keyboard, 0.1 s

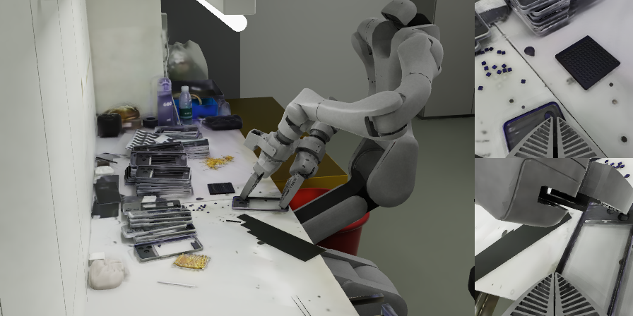R 141 789 1717, -46 61 -64, -39 51 77, 0. L 23 781 1771, -47 85 23, 46 1 89, 1. Camera 809, 0 35 94, 100 0 0

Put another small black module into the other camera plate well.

L> d1 f1 x1
